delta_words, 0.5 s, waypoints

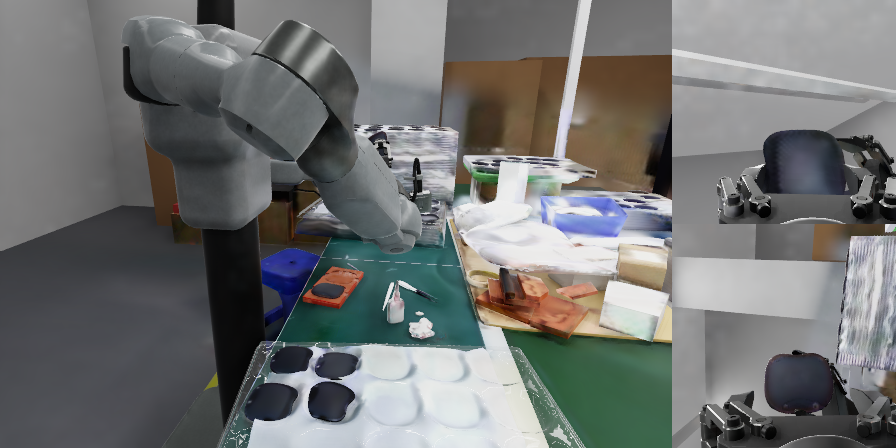R 104 139 946, 2 -25 97, 13 96 25, 89. L 103 125 1004, 48 -42 -77, -75 26 -61, 74. Camera 473, 0 31 95, 100 0 0

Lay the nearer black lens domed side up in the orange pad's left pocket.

R left 6 up 15 away 55 tipaway 1 open 1 L down 1 near 1 tipaway 0 close 10
